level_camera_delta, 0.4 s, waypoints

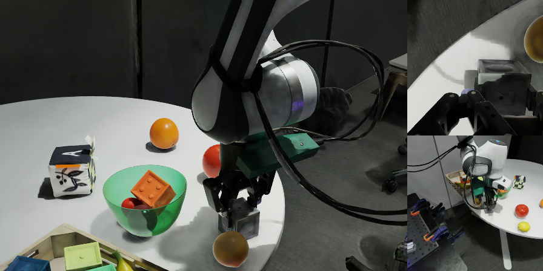R 64 539 748, 1 100 0, -85 0 -53, 51. Camera 576, 0 45 89, 100 0 0

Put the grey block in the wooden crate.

R494429488500505500460
